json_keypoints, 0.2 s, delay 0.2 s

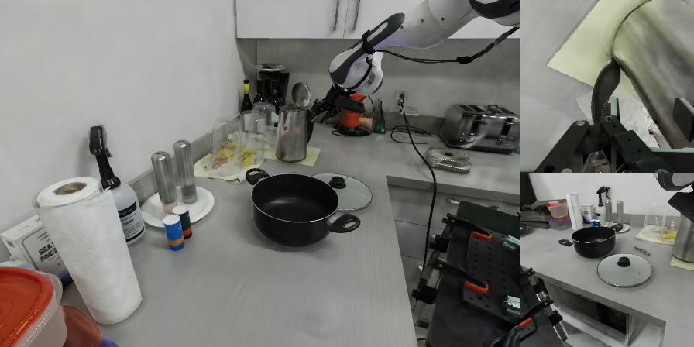R 746 -332 177, 53 0 -85, 43 86 27, 54. Camera 254 646 492, 56 -68 -48, -77 -64 1
{"arm": {"points": [682.5, -332.6, 278.3, 730.4, -364.2, 166.6, 762.2, -300.5, 186.7]}}

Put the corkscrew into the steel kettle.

{"arm": {"points": [648.5, -295.6, 292.9, 673.1, -304.6, 170.0, 723.1, -258.1, 199.1]}}
